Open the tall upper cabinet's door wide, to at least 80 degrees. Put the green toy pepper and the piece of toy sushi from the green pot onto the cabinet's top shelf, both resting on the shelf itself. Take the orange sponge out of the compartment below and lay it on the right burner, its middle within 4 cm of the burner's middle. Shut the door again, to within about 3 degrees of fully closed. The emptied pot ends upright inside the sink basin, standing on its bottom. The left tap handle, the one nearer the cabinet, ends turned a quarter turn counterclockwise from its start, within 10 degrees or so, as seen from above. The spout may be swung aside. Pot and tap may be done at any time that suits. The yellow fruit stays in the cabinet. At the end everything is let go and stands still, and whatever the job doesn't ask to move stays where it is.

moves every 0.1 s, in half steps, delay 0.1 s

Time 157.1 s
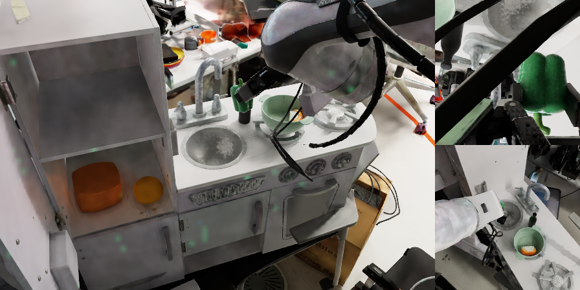C542 R512621414451577540436499424041e593533293

R467476451499510496490
R464474450499510498490
R464472448501510496490
R456470442501510496490
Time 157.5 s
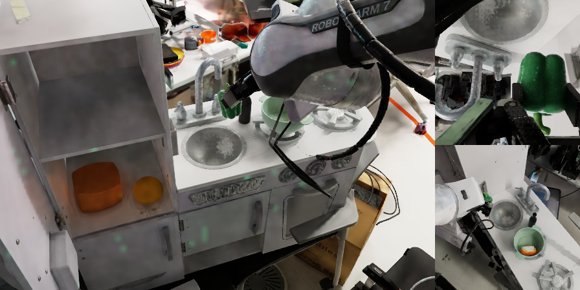C542 R505618405453579540434499425041e594531288

R463474453501510498490
R457474452502510499490
R453476454502510499490
R445474450502510499490
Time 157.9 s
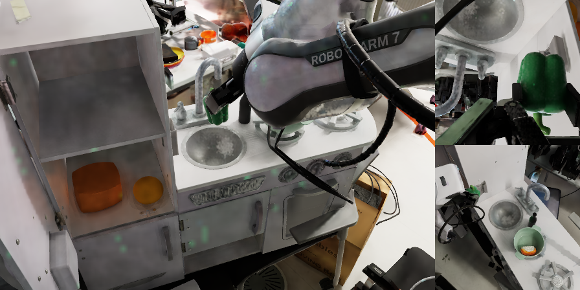C542 R498614395456580540432499427041e595530285

R456480463502508499490
R449482467502510499490
R443486471502510501490
R430484469504512501490
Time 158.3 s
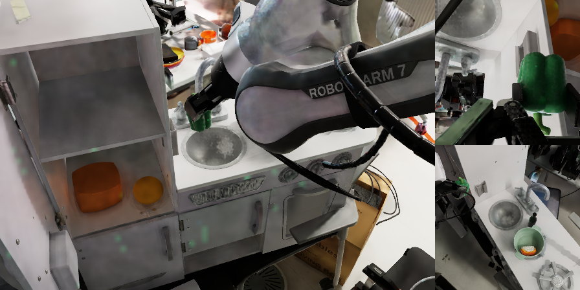C542 R490612387457580541431499428041e595529283

R442484482504510501490
R432486489505510503490
R422490498507512502490
R408494498509512502490
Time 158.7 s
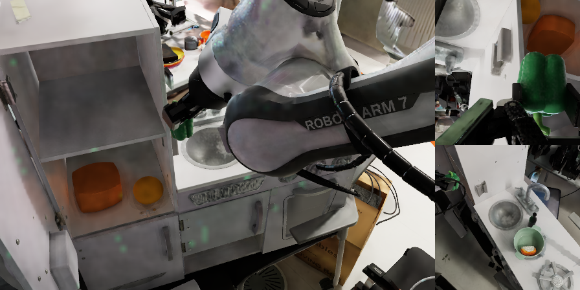C542 R482610380457579542429499430041e593529281

R416498506509512502490
R410500506509512502490
R404500508509512503490
R395496504511512503490
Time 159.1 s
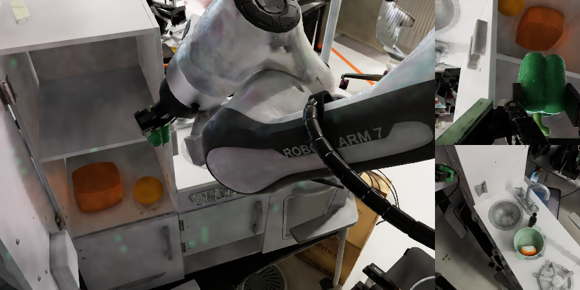C542 R471610376457578545427498432041e588531281

R411496508511510503490
R406498513511512503490
R401500519511512503490
R394500521513514502490
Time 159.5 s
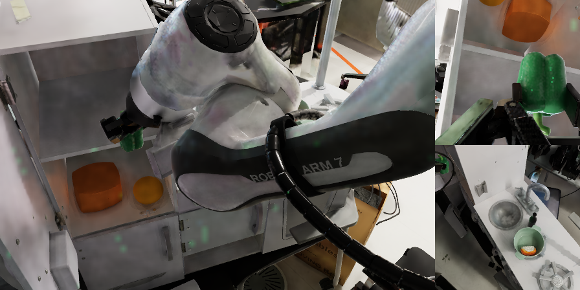C542 R460610373456576548425498434041e581534281

R388506538513514502490
R389510554513514502490
R393512567513514502490
R402516577513514502490
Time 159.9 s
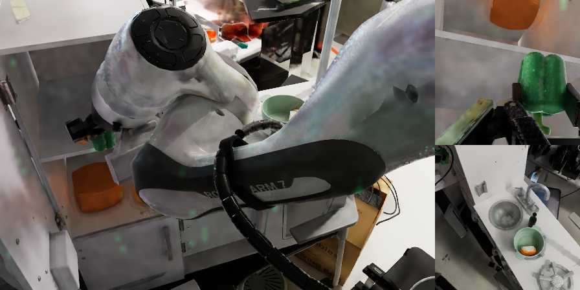C542 R448611374456573552422498437041e571539282

R412518576511512503490
R423518571509512502490
R433518562507510502490
R443512546507508502490
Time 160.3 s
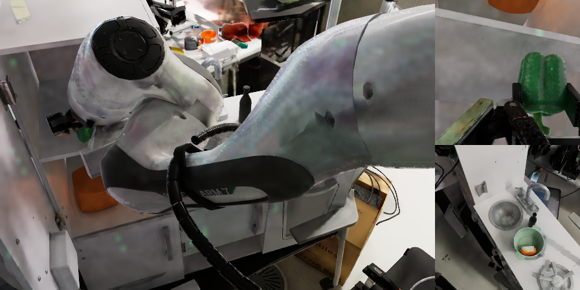C542 R439613382457571556420499440041e561547285

R453516537504506501490
R460518528502506501490
R466520525
R467520522
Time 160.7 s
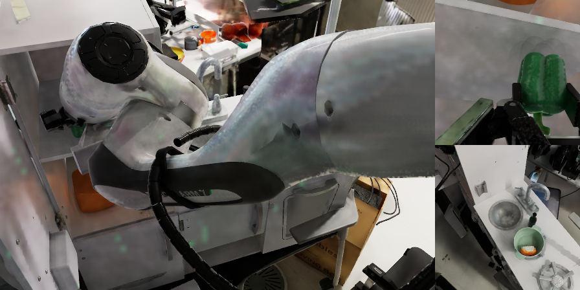C542 R435615387458570558419500441041e557552287

R468520520
R470520517
R474522516
R475520514
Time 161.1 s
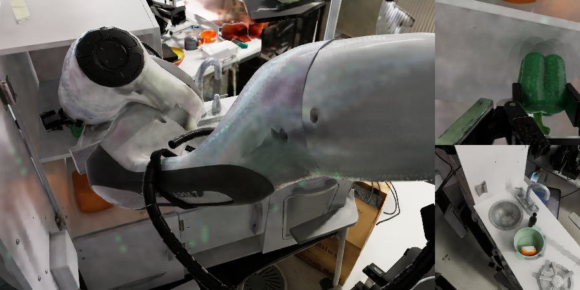C542 R434617389458569559419500442041e555555288

R476516511
R478512509
R477508507
R478508504
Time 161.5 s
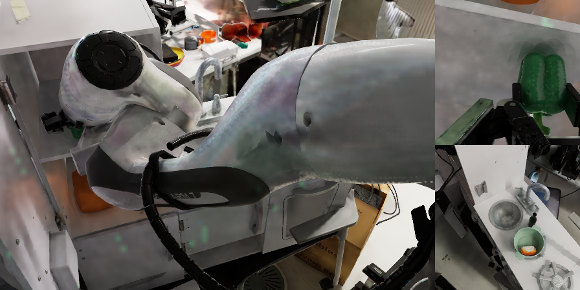C542 R433618390459569559418500442041e555556289

R480506504
R485502505
R490502503
R496502501
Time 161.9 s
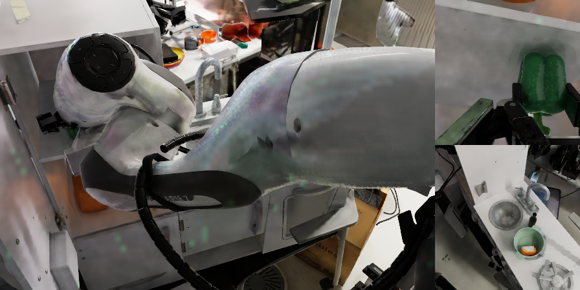C542 R431619390459569559418500443041e553558290

hold
hold
R503502497
R503502497
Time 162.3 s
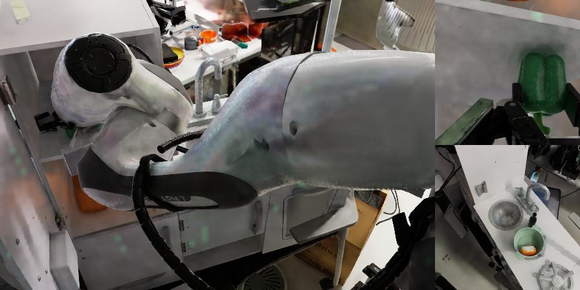C542 R430619391459569559418500443041e553559290

R503502497500500500521
R503502497500500500521
R503502497500500500521
R504500499502500499514
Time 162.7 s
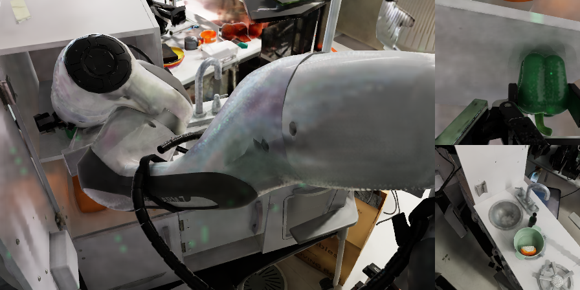C542 R430619391459569559418500443053e553559290

R504494499502500499505
R504492499
R504492499
R504492499
R504492499
R504492499
R504492499
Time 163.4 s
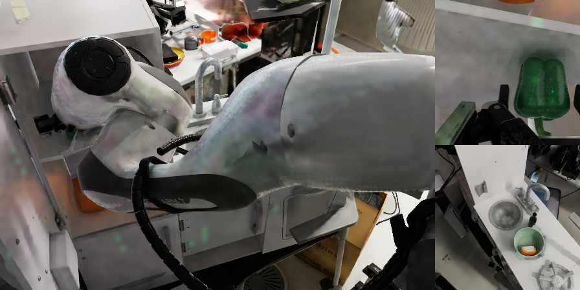C542 R430620390459569559418500443062e552559290

R504496499
R510490491
R515484481
R532474461498500499500
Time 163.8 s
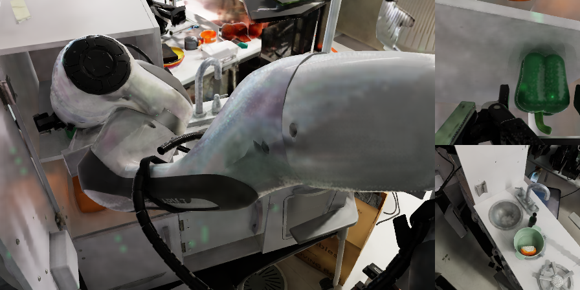C542 R431618390459569560418501443062e553558289

R545466443496502499500
R545470447
R558478441491504498500
R570488440488508495500
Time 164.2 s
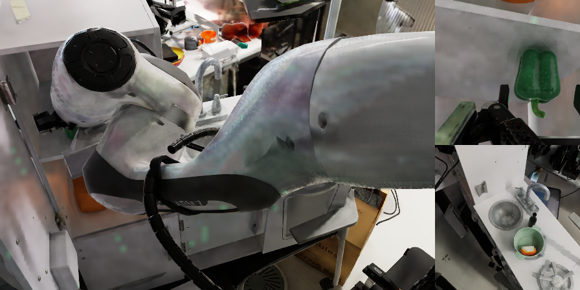C542 R435614384460569560417501444062e557552285

R580494439486510494500
R594498451485512492500
R604498465483514491500
R603500480483512491500
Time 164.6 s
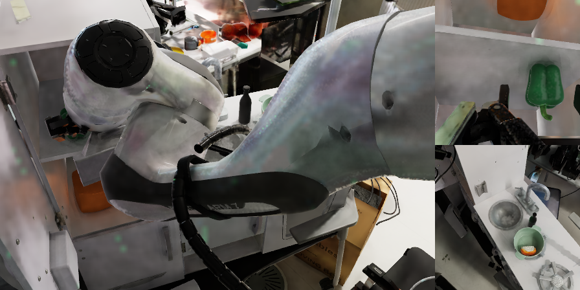C542 R445612378464573558414499448062e564544280

R603502496483512493500
R600504508485512492500
R601506516485512492500
R574502511488508493500
